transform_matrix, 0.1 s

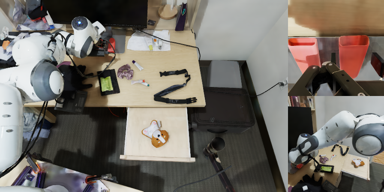R 831 149 30, 39 11 -92, -26 97 1, 61. Camera 136 -326 928, 43 11 -89, 25 -97 0
matrix: -0.886 -0.256 0.388 0.831 -0.231 0.967 0.111 0.149 -0.403 0.009 -0.915 0.030; gripper: 0.061

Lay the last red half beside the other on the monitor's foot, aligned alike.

matrix: -0.884 -0.259 0.389 0.824 -0.235 0.966 0.110 0.148 -0.405 0.006 -0.914 0.040; gripper: 0.062
